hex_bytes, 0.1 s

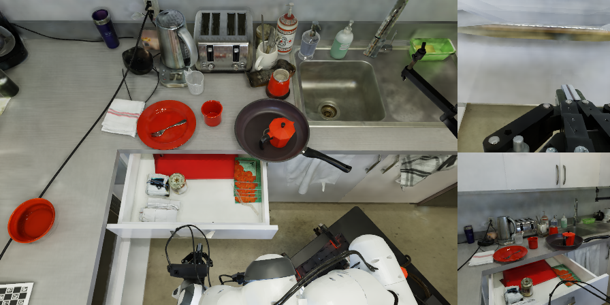R -121 1242 198, 5 47 88, 100 -7 -3, 1. Camera 1286, 0 89 45, 100 0 0

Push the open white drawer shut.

7FB7FE800800800800FC5
